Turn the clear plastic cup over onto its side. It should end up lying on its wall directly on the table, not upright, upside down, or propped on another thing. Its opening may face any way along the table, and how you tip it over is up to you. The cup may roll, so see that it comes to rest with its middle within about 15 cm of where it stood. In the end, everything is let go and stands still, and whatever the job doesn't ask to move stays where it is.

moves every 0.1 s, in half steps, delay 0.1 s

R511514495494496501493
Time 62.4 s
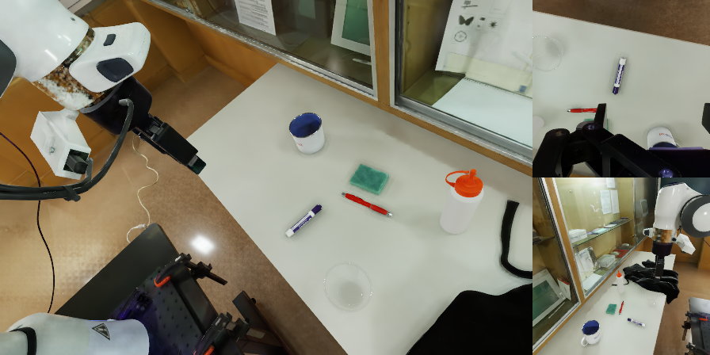C551 R439578323509600503425505566088e349482241

R521528492487492502493
R543558483478484505487
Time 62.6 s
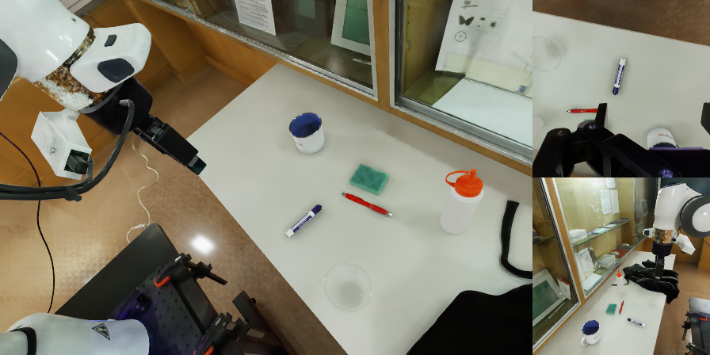C551 R439579323509600502425505566084e350482242

R563578474467478506493
R588604471457472508487
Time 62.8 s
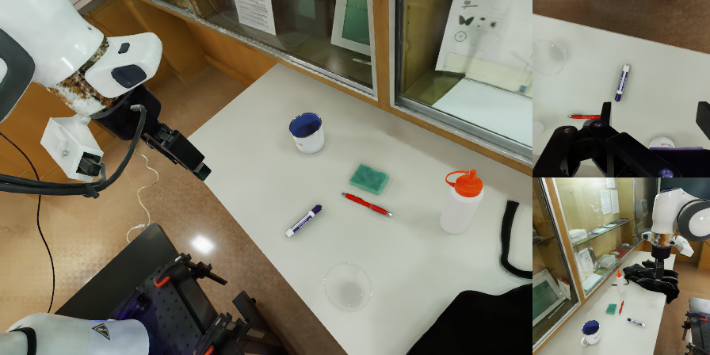C551 R441585320507600494421509561073e354481246

R606620471451466509493
R613634471447464511487
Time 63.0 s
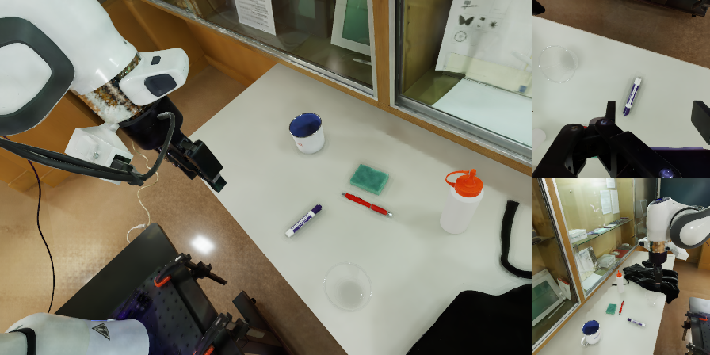C551 R447593316507598483417515554067e362479253

R616642472446462512493
R612646472446462512487
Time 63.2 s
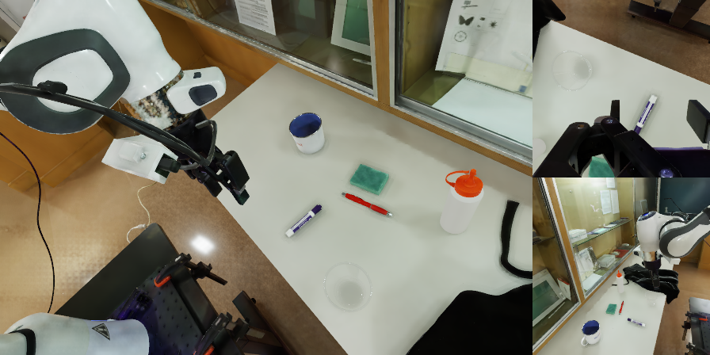C551 R454603312506595470412519543059e373479263

R609646471446462512493
R599640474448464513488
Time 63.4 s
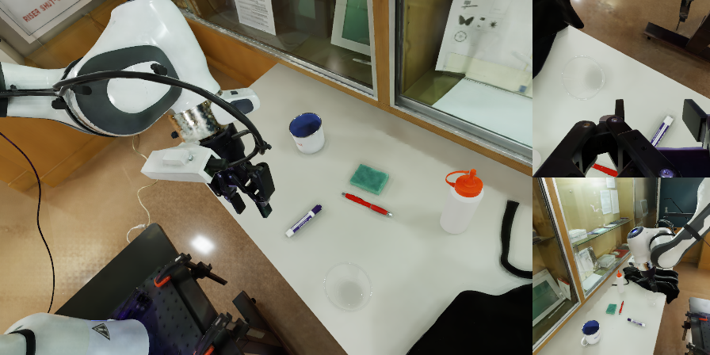C551 R459611310507592460409522535055e382481270

R591630472450466512494
R578614472455472509488
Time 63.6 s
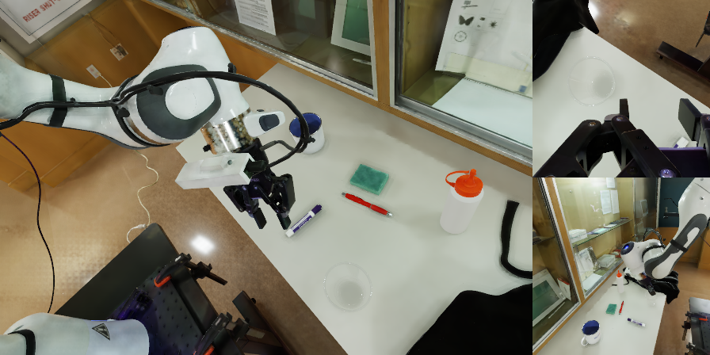C551 R464622307508586450405523523049e393486279

R569598472459474507493
R557578475465478507493
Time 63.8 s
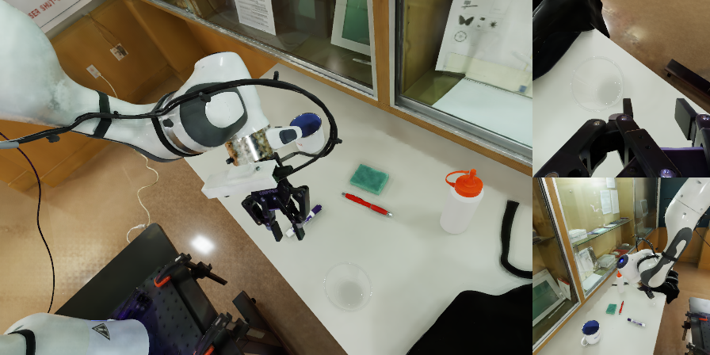C551 R469631304510581442403522514042e401492286

R545564479469480505500
R537546485477486503500
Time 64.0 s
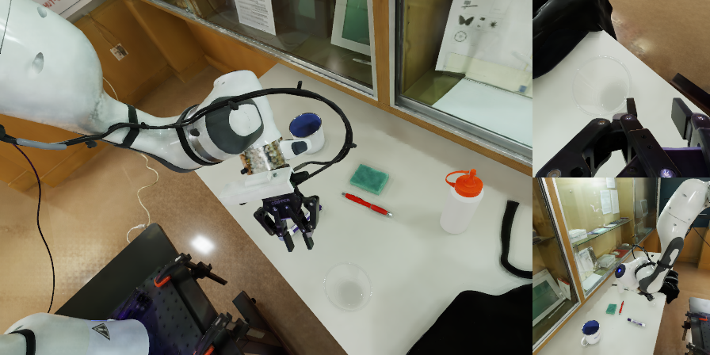C551 R471638302511576436402521507039e407497291

R530534489484492499500
R525520492490496498500
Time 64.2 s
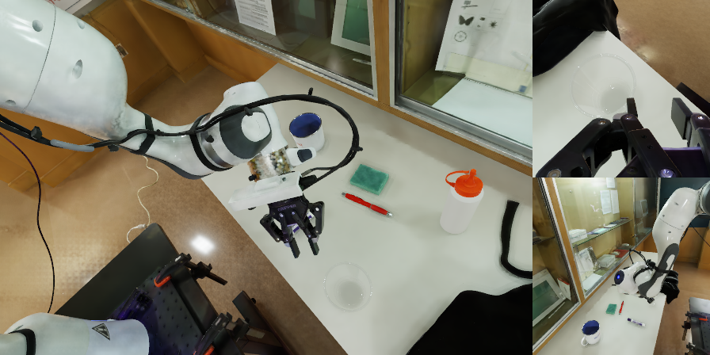C551 R473644300512573433402519503038e410501294

R523508493494498496500
R521500496495498496500
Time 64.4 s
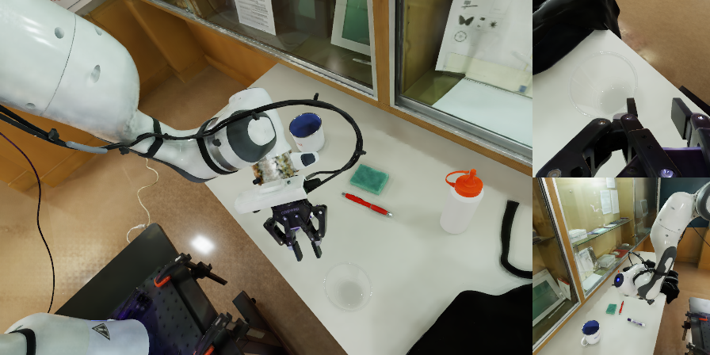C551 R474645300512572432402519502038e411502295

R518494500495498496500
R514494502
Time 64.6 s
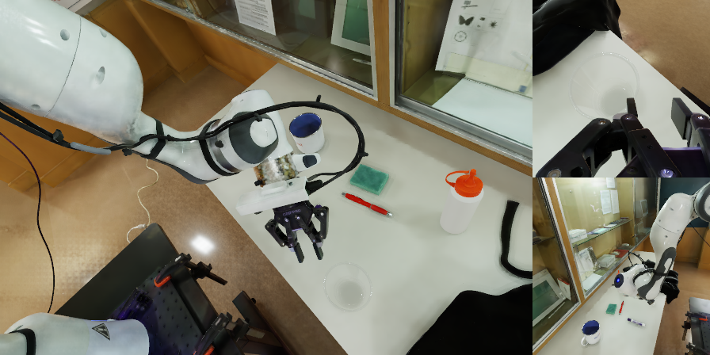C551 R474646299512572432402519502038e412503295

R514494502
R514494502
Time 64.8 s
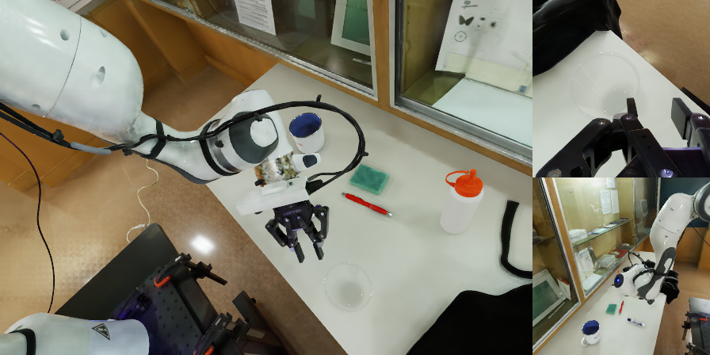C551 R474646299513572432402519502038e412503295

R512494501
R507496501
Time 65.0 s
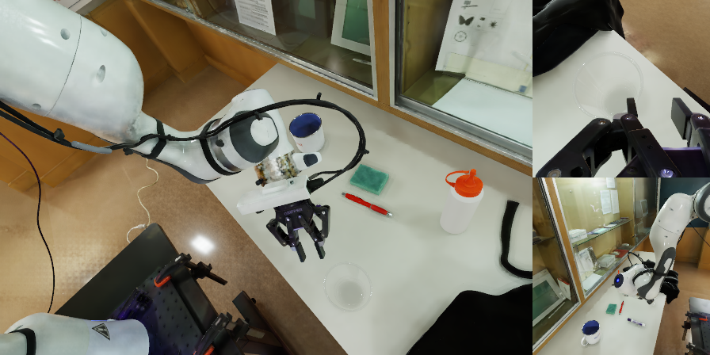C551 R475645300514572431402520501038e412503296

hold
hold
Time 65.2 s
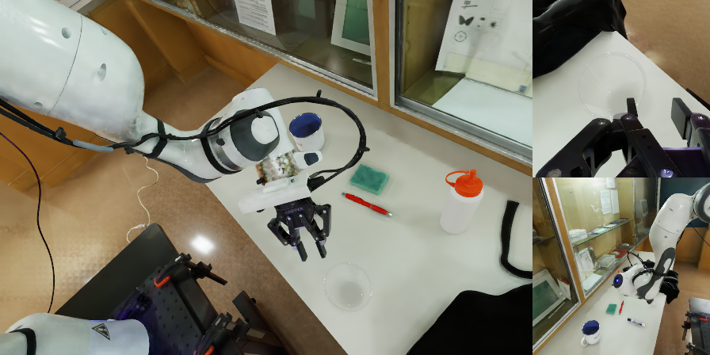C551 R476645300514571431402520501038e412503296

hold
hold
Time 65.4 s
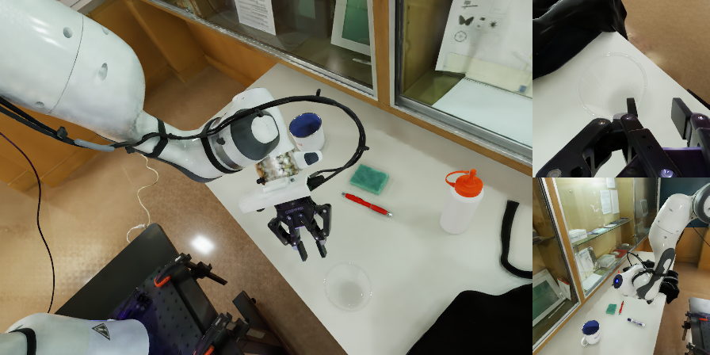C551 R476645300514570431402521501038e412504296

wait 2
R501512488
R504524478
R507544461
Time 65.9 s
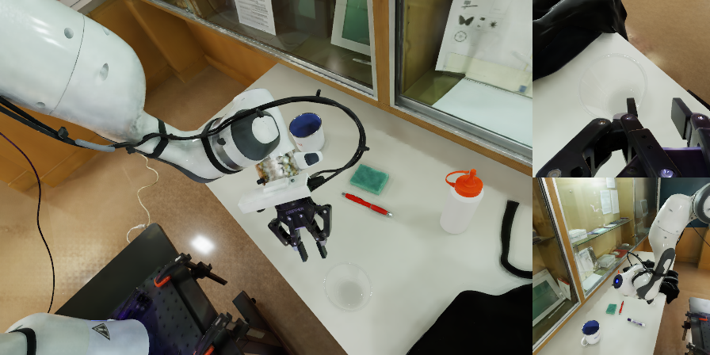C551 R476645299514570430402521501038e412504297

R508562449
R508568449
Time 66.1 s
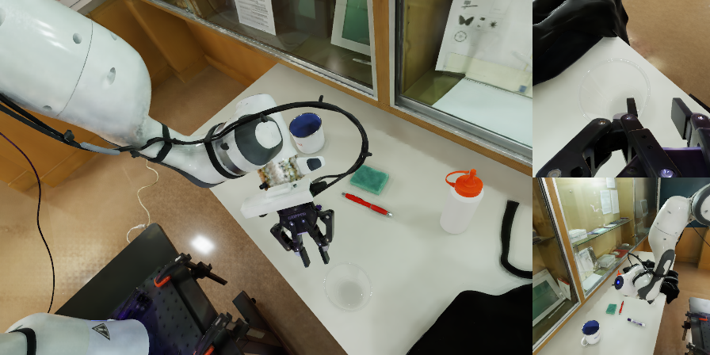C551 R477647296515569429402521500038e413505297

R505570448508500503500
R502560456508500503500
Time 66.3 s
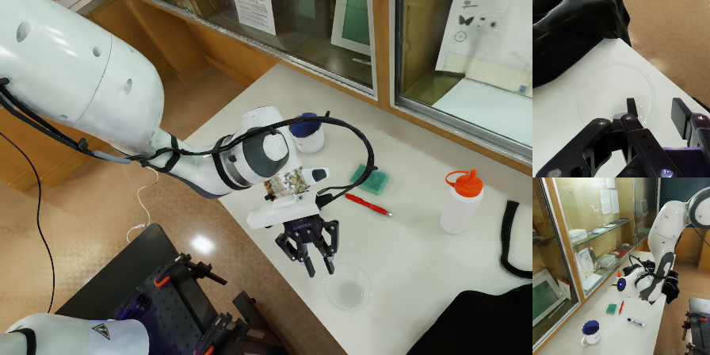C551 R478652292515568428402522500038e415508298

R500550464508500503500
R496540475507500501500
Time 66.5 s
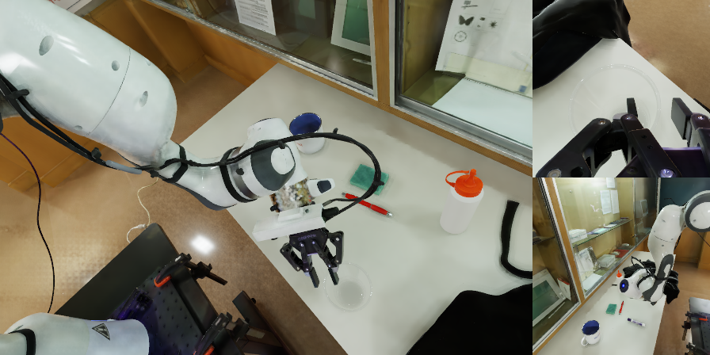C551 R479657287514568428402521501038e418510298

R496532484507500501500
R495524491507500501500
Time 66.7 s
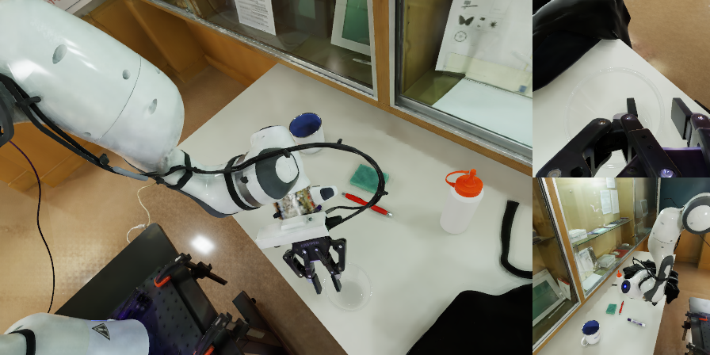C551 R480659285514568428402521501038e419511298

R495520494508500503500
R495516498510500502500
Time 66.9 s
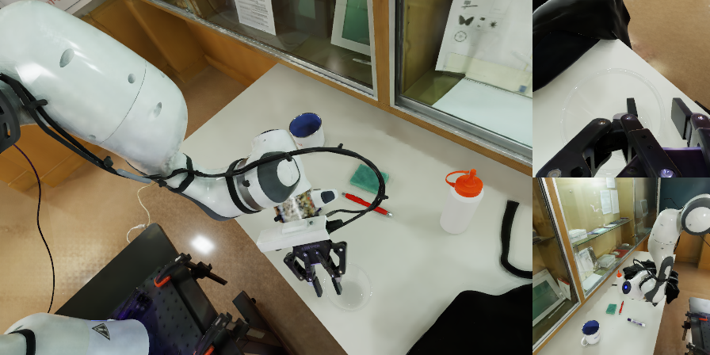C551 R479660284514568428402521501038e419512298

R496514500510498502500
R496512500508498503500
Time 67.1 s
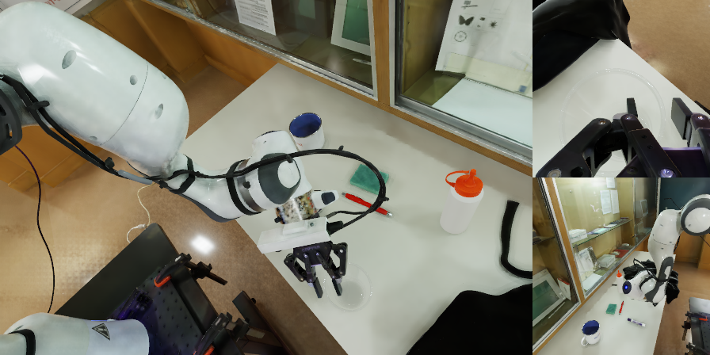C551 R480660284514568428402521501038e419512298

R494510501507500501500
R492510502508500503500
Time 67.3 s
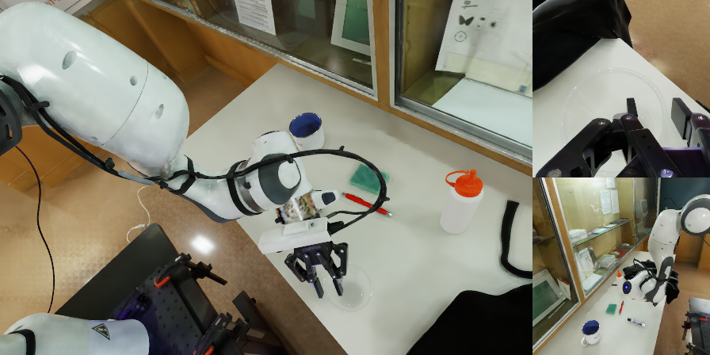C551 R480660284515568428402521500038e420512298

R492510502508500503500
R491508500507500501500
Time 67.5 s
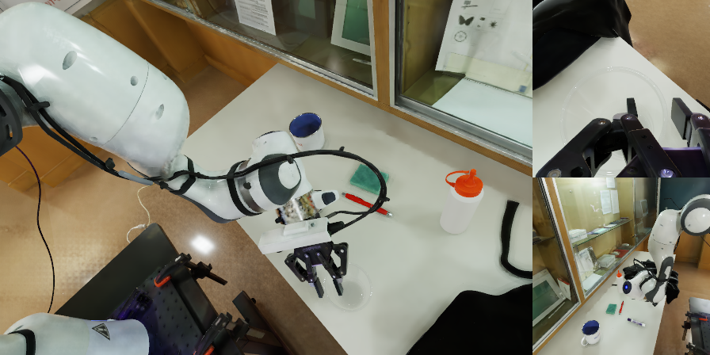C551 R480661285515569429402521500038e420512298

R492504497
R493500499
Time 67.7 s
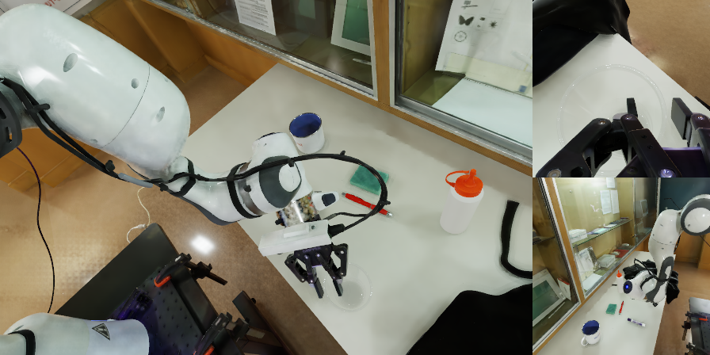C551 R480661284514570430402521501038e420512297

R496496502
R497494504
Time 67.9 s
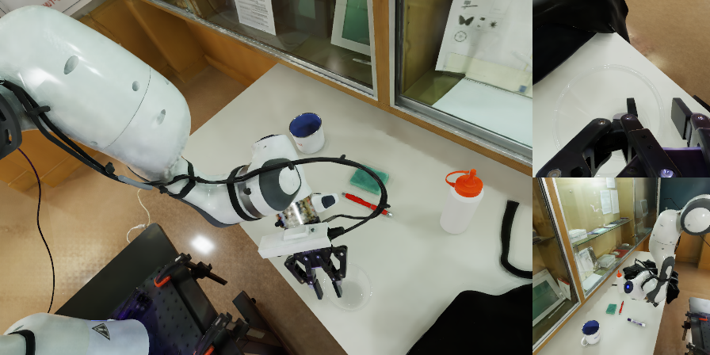C551 R479662284514571431402521501038e420512297

R499494503
R499494503
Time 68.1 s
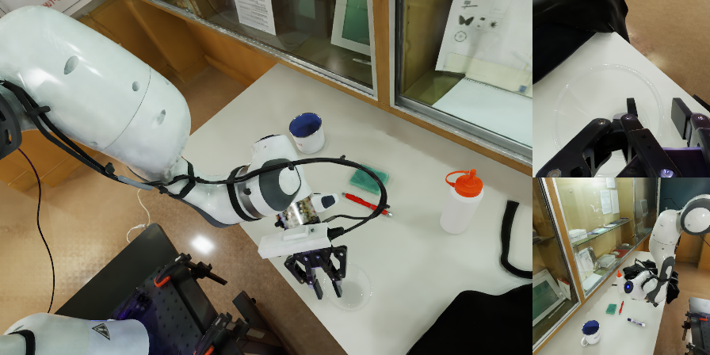C551 R479662284514571431402521501038e420512297

R498494501
R498494501
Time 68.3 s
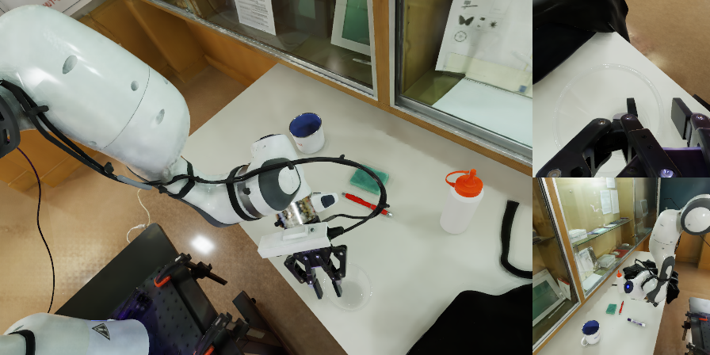C551 R479662284514571431402521501038e420512297

hold
hold
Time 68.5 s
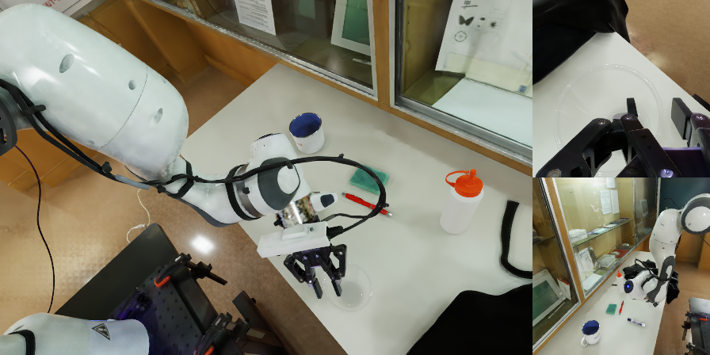C551 R479661284515571431402521501038e420512297

hold
hold
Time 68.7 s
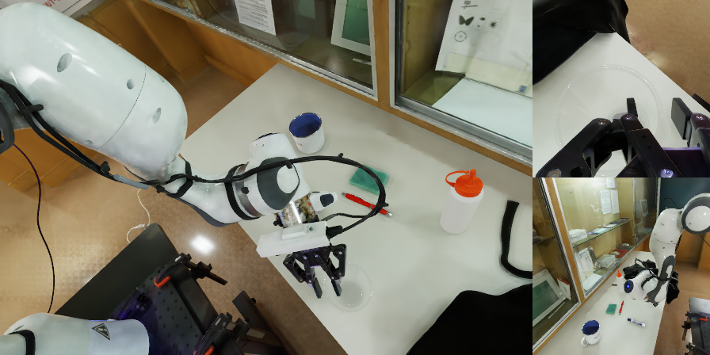C551 R479661284515571431402521501038e420511297

hold
R500500500498500501462
R500500500498500501462
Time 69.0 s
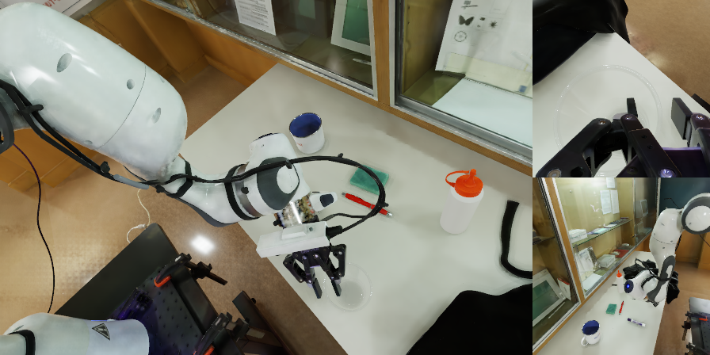C551 R479661284515571431402521501037e420511297

R500500500498500501464
R501500497498500501474
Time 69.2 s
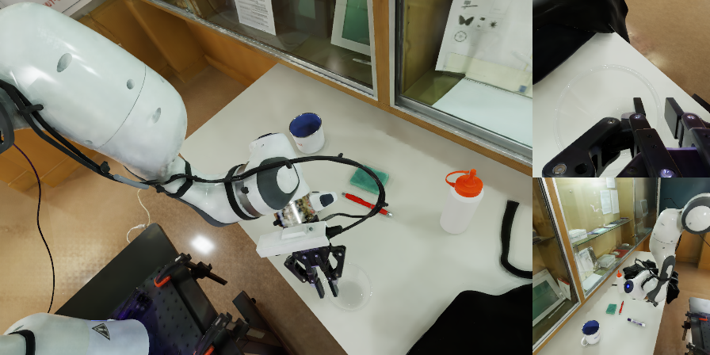C551 R479661285515571431402521501021e420511297

R501500497498500501484
R501502497498500501491
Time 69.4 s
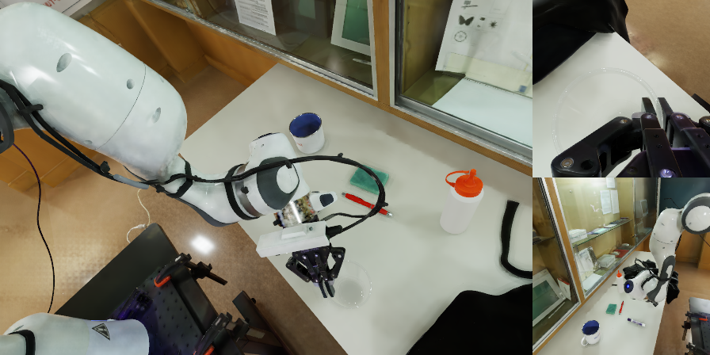C551 R479661285515571431402521501009e420511297

R499502498498500501491
R499502498498500501491
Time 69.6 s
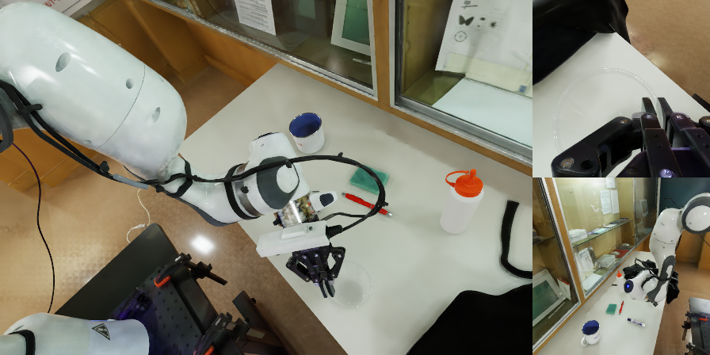C551 R479661285515571431402521501009e419511297

hold
hold
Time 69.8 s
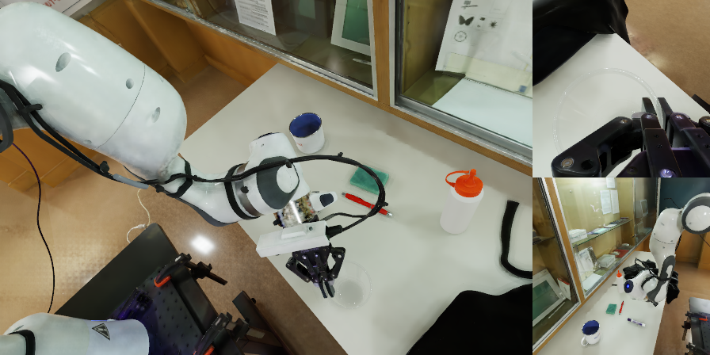C551 R479661284515571431402521501009e419511297

hold
R500504500
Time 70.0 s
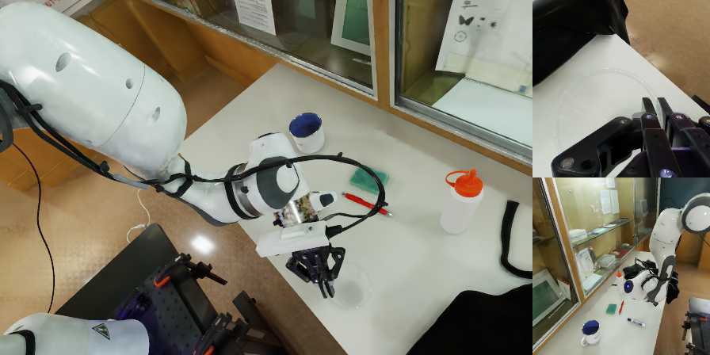C551 R479661284514571431402521501009e419511297

R502494499499498503491
R503484501500496504491
R505472497497482517491
R512458496496472527491
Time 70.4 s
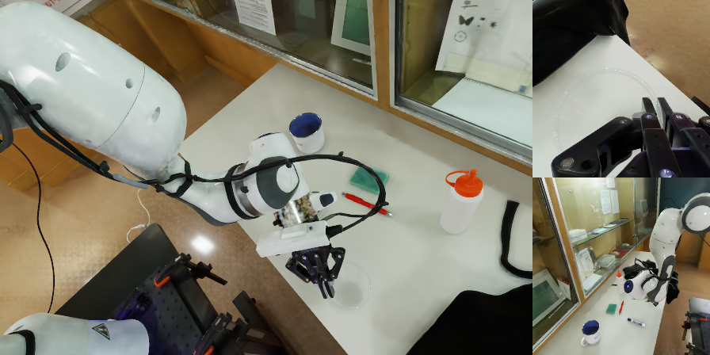C551 R479660284515570430402519499009e419511297

R519448493494454546491
R526444489491440558491
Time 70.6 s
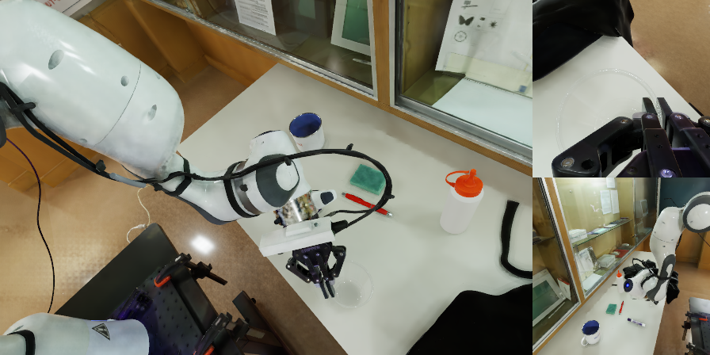C551 R480657284515570430401509488008e419509295

R532448488488430569492
R539452489486424574492
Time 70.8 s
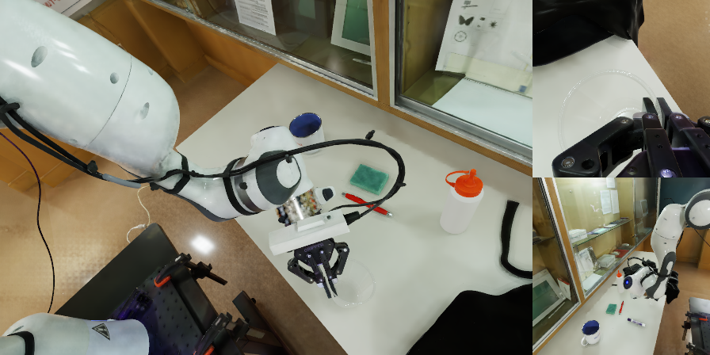C551 R482655283514570430403496476008e419508293

R545462495485420577492
R551470503486418579492
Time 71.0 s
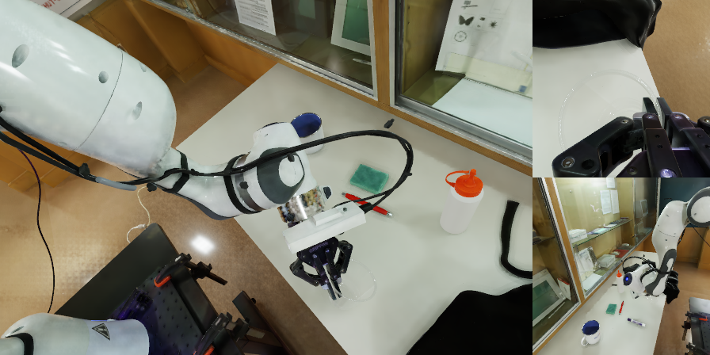C551 R485652282514571431416471454008e420507290

R554482509484416580492
R556490514484416580492
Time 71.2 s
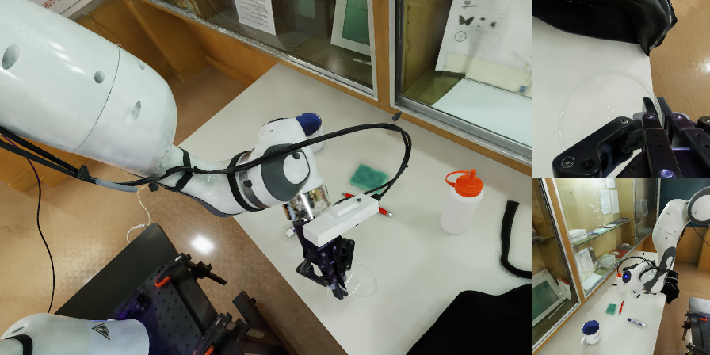C551 R487650282514571431430457443008e420507289

R554502517485418577492
R553514520485422573492
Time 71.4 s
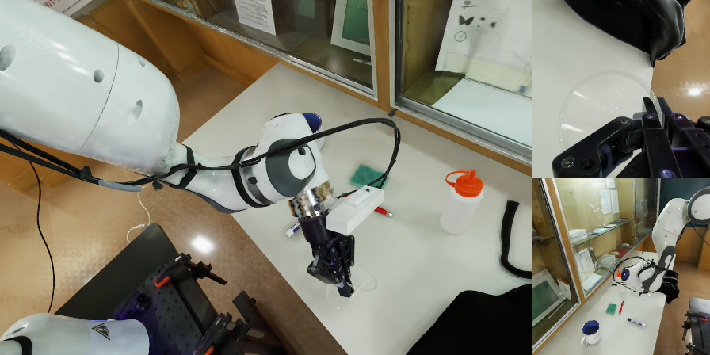C551 R491649282514571431461440430008e422507287

R547524521487430567492
R543530523487436563492
